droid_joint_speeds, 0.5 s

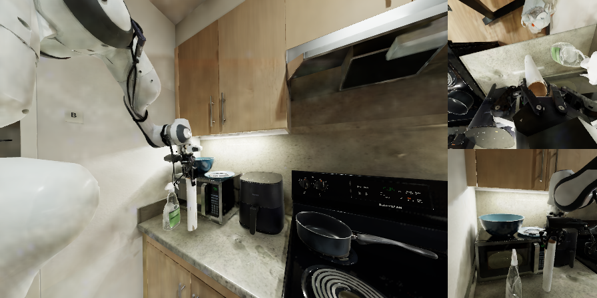R joints 44 7 -29 -122 -3 135 40, 575 134 297, 14 -6 -99, 37 93 -1, 47. Camera 10 -298 483, 92 38 0, 38 -92 -2

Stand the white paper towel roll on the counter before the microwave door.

[-0.01, 0.09, 0.07, 0.06, 0.05, 0.04, -0.11, 0.47]
